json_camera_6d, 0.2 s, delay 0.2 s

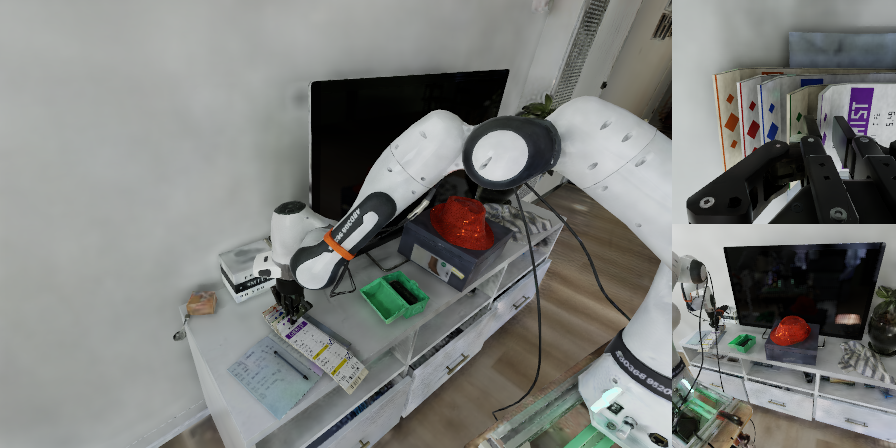R -123 257 888, -6 86 51, 78 36 -51, 17. Camera 731, 5 -85 -53
{"arm": {"position": [-0.123, 0.257, 0.888], "rotation": [0.621, -0.366, 0.693, 0.781, 0.359, -0.511], "gripper": 0.017}}

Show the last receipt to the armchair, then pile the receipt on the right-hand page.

{"arm": {"position": [-0.121, 0.253, 0.891], "rotation": [0.613, -0.387, 0.689, 0.789, 0.350, -0.505], "gripper": 0.017}}
